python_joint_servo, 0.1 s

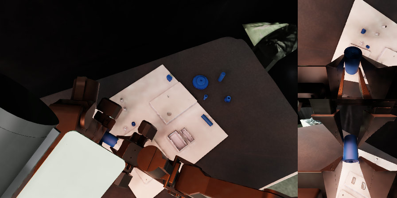R joints 44 87 37 26 7 -6, 323 33 140, 74 54 -40, 64 -76 15, 32. L joints -26 112 104 -74 4 -65, 355 63 153, 8 -13 -99, 63 -76 15, 29. Camera 151 -6 778, 39 -14 -91, -36 -93 -1
right.servo_j([0.775, 1.522, 0.653, 0.455, 0.131, -0.110])
right.gripper.move(0.032)
left.servo_j([-0.448, 1.959, 1.814, -1.299, 0.077, -1.142])
left.gripper.move(0.029)

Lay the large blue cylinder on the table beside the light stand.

right.servo_j([0.775, 1.505, 0.647, 0.430, 0.130, -0.108])
right.gripper.move(0.031)
left.servo_j([-0.442, 1.956, 1.829, -1.307, 0.060, -1.138])
left.gripper.move(0.022)
